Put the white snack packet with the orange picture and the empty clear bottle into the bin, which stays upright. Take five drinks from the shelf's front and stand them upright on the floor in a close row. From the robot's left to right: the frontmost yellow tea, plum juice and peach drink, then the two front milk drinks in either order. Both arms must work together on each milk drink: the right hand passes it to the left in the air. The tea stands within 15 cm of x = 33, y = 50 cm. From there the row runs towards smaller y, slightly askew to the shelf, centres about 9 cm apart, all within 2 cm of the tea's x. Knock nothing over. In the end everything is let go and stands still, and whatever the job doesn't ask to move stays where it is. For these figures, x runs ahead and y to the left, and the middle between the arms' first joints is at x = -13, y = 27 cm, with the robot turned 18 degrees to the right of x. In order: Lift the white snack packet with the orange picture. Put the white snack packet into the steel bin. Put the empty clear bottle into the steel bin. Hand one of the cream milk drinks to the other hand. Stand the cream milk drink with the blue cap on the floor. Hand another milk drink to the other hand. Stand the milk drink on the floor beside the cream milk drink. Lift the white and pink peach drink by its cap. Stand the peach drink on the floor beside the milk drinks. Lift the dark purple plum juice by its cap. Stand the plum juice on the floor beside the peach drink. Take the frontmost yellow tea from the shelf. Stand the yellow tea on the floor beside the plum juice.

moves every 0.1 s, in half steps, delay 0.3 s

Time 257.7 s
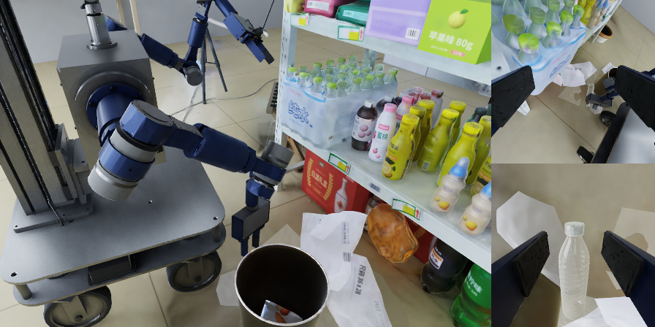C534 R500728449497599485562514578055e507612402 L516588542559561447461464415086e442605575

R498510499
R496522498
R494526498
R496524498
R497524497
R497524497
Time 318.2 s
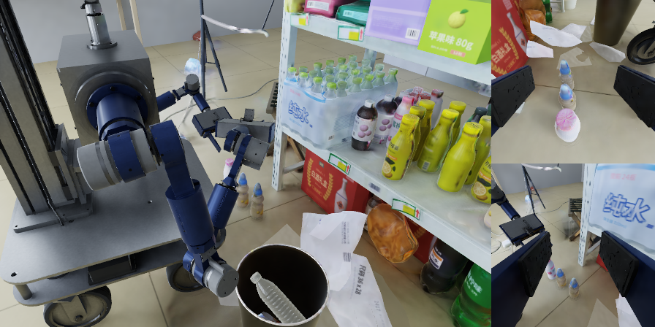C534 R504622490520534592598500479050e473649372 L482673543548551428417499444086e390649557

L532398463501528498500
L519440480500516500500
L505484498
hold
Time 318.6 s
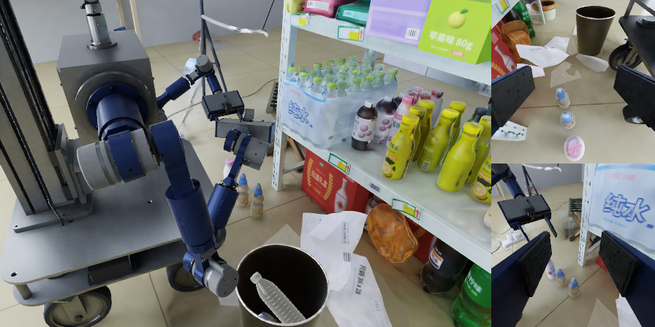C534 R504622490520534592598500479050e473649372 L488652535532550420407499462086e404644564

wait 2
R514498502498502499500e505498504
R555496503498508495500e515494517
R606492504497514490500e522490531
R651486501494520487500e534482548
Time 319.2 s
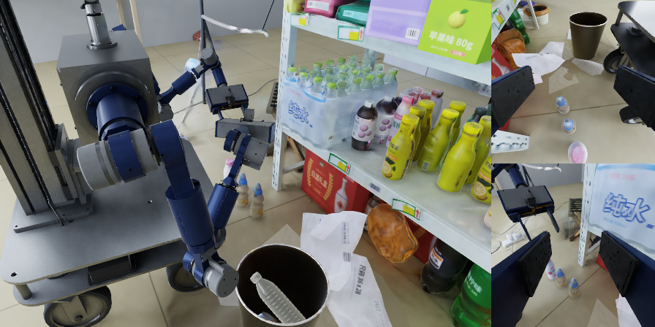C534 R504623490520535592598500479050e474648374 L489649534531550419407500464086e409641566

R683478495493524486500e544472561
R705470484494528489500e549462570
R705468473494526493500e552454575
R695466467496524498500e552444579
